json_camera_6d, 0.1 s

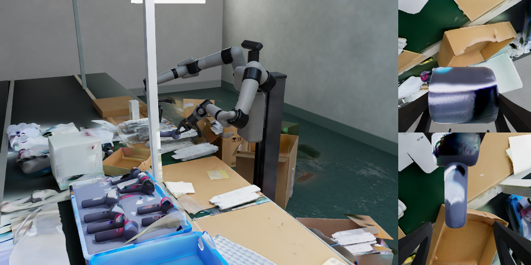R -230 -67 1987, 27 96 -2, -3 -1 -100, 66. L -121 1 1993, -75 66 4, -4 2 -100, 60. Camera 869, 0 -94 -34
{"right": {"position": [-0.230, -0.067, 1.987], "rotation": [0.962, -0.271, -0.025, -0.029, -0.010, -1.000], "gripper": 0.066}, "left": {"position": [-0.121, 0.001, 1.993], "rotation": [0.659, 0.752, -0.016, -0.043, 0.017, -0.999], "gripper": 0.060}}

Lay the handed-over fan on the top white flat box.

{"right": {"position": [-0.231, -0.067, 1.989], "rotation": [0.963, -0.269, -0.030, -0.032, -0.005, -0.999], "gripper": 0.066}, "left": {"position": [-0.122, -0.001, 1.993], "rotation": [0.657, 0.754, -0.015, -0.043, 0.018, -0.999], "gripper": 0.055}}
